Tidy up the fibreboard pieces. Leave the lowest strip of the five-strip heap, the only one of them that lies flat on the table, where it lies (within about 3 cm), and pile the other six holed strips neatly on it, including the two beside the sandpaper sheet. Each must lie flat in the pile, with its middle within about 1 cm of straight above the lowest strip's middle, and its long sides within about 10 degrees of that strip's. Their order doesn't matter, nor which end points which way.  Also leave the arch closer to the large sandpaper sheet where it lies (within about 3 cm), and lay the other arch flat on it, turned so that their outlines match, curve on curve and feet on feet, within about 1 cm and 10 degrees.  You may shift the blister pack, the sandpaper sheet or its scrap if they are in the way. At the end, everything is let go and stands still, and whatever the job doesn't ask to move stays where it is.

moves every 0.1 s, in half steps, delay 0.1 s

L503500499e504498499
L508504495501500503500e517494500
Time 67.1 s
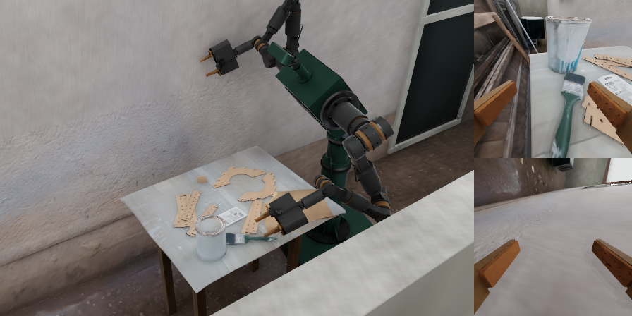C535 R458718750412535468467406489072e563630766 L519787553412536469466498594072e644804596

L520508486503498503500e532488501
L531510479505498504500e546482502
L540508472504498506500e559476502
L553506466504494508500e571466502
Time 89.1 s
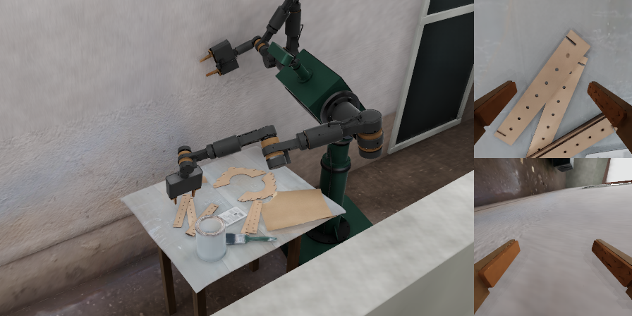C535 R458718750412535468467406489072e563630766 L444801610490597524585495552073e526712585

L499498504
hold
hold
hold
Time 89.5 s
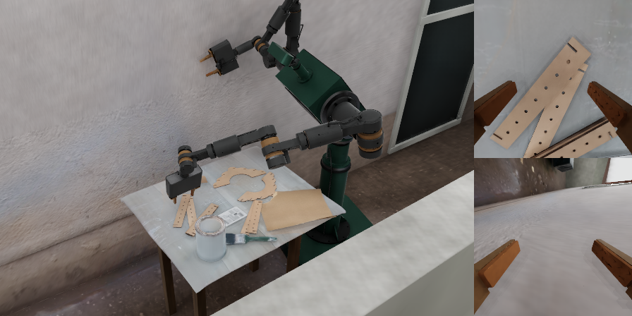C535 R458718750412535468467406489072e563630766 L444801612490596524583495555073e526713586

hold
L498518499
L496536499
L500532500
L501524503
L500516500
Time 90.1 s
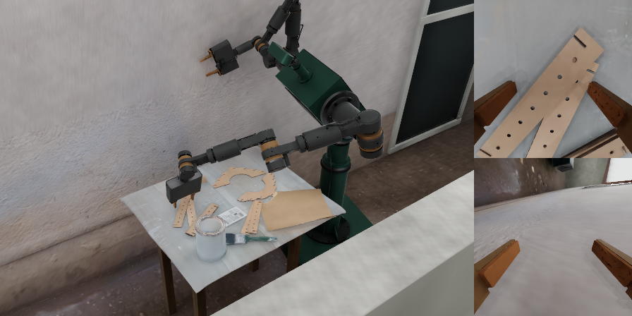C535 R458718750412535468467406489072e563630766 L443806611490596524583495555073e526718588

L500512500
L509506499498514499500
L518502498496528499500
L521498495494536500500
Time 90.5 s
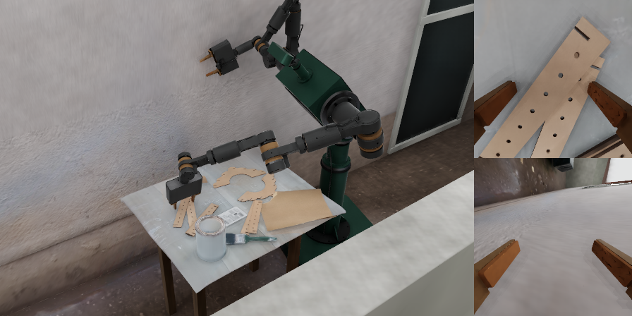C535 R458718750412535468467406489072e563630766 L444808611491597524587496548073e526719589

L524500494494540500500
L522500493494540500500
L522500493494540500500
L522500491494540500500
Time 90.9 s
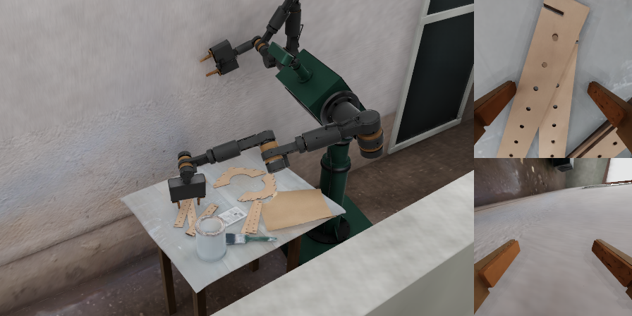C535 R458718750412535468467406489072e563630766 L449808609499598520598497519073e526719589

L520500490493540502500
L515498493495532502500
L511498493497522501500
L503478503494514500500
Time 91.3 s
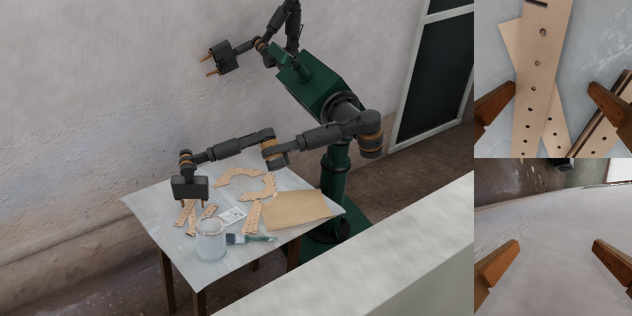C535 R458718750412535468467406489072e563630766 L454808608503599516600498492073e526716589

L497458514489508500500
L496466552469516508500
L501482581451526512500
L505486570462524510500
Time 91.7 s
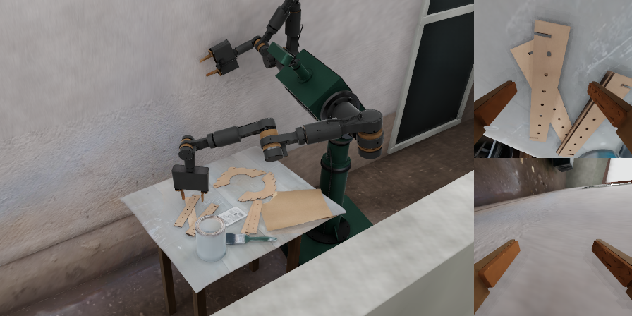C535 R458718750412535468467406489072e563630766 L453802614500600497598499481073e526710596

L503492544478514507500
L500496517490506503500
L499498508
hold
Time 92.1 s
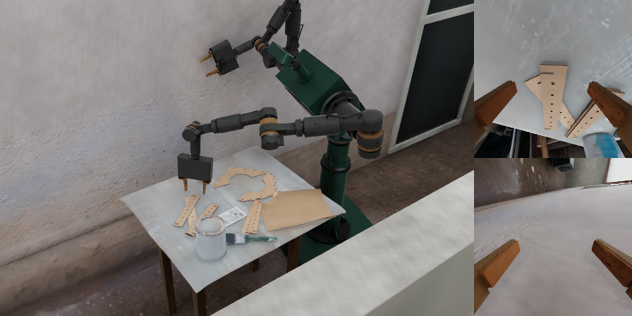C535 R458718750412535468467406489072e563630766 L454801623495599484596500472073e527708609

hold
hold
L501518498500502500474
L503536499500504500474
L503532499500504500483
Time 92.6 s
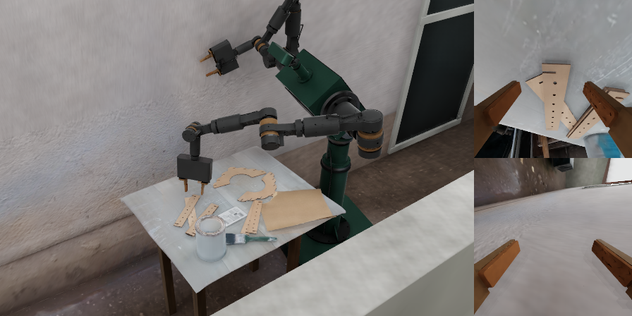C535 R458718750412535468467406489072e563630766 L454803623494598483596501472058e527708608

L502524501500502500494
L502516501
L502510501
L500504500
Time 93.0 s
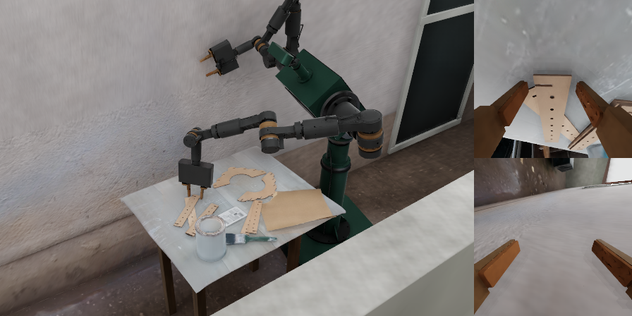C535 R458718750412535468467406489072e563630766 L454808622495598484595500470048e527711608

hold
hold
hold
L500500500500502500460
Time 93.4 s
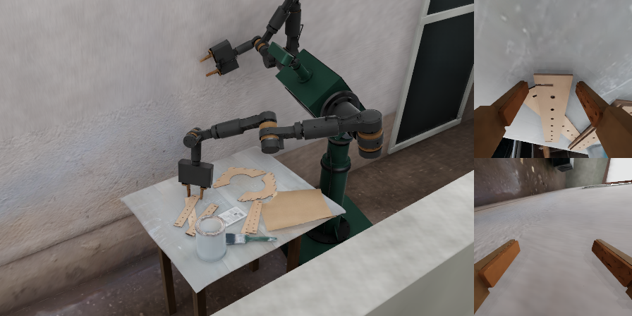C535 R458718750412535468467406489072e563630766 L454808622495598483595500470048e527712608

L500500500500502500460
L500500500500500500463
L500500500500500500468
L502500501500500500468
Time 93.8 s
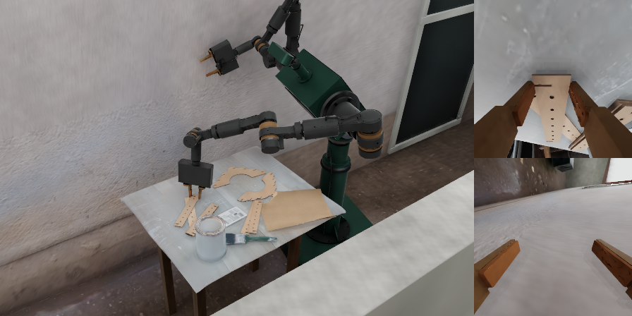C535 R458718750412535468467406489072e563630766 L454808622494598484595500470034e527711608

L502500501500500500468
L501488498
L501476498
L506472494
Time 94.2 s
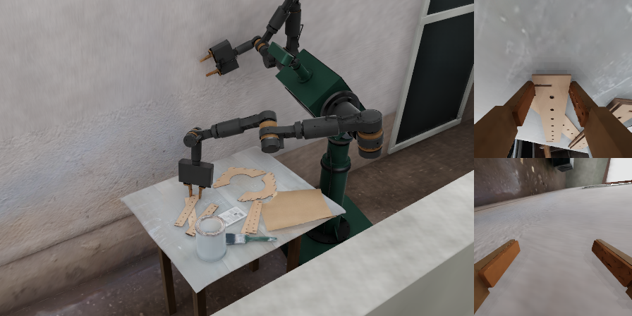C535 R458718750412535468467406489072e563630766 L454807622494598483595500469034e527710608

L513470488
L508480490
L501492496
hold
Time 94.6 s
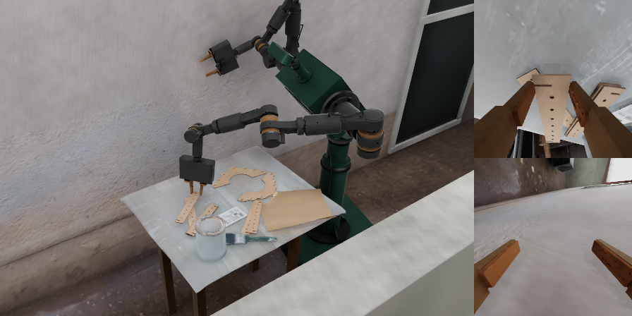C535 R458718750412535468467406489072e563630766 L456802620494598483595500469034e527703605

hold
hold
L523500483500506500490
L547498464499512502490
L567492439499518504490
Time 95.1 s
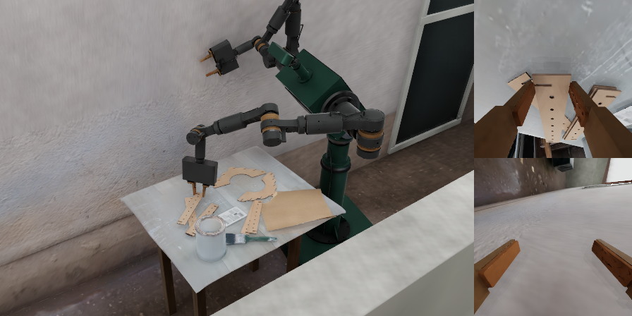C535 R458718750412535468467406489072e563630766 L460803619494598484594500466034e528698601

L581492429498522506490
L558500446499514504490
L532514471499506502490
L513516488
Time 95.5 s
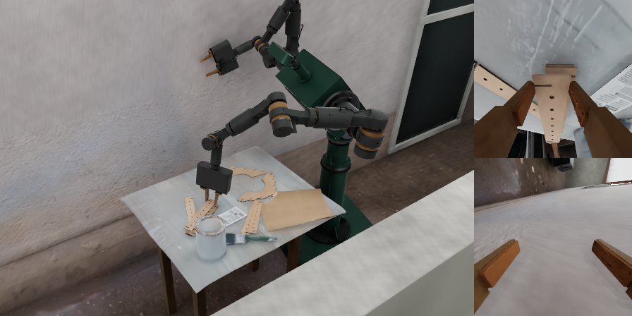C535 R458718750412535468467406489072e563630766 L472803607488598484589504455033e533683589

L505514498
L502508501
hold
hold
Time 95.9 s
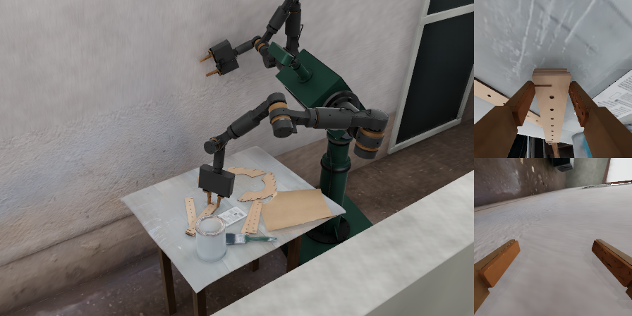C535 R458718750412535468467406489072e563630766 L474806606488598484589503454033e533683588

hold
L500500500500500500519
L500498500500500500519
L498482495501500498514
L495466490503500497500
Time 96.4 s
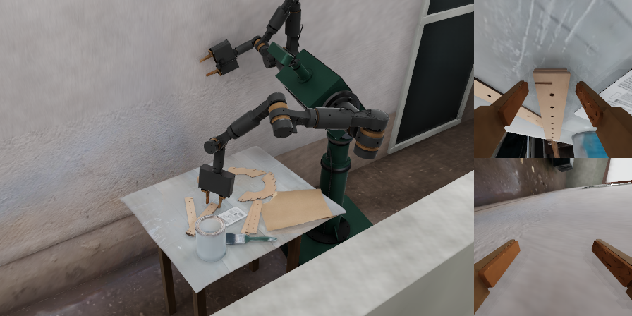C535 R458718750412535468467406489072e563630766 L474805606488598484589503454050e533684587

L478478460516498491500
L464498430526498482500
L471508439520496486500
L483508464513496492500
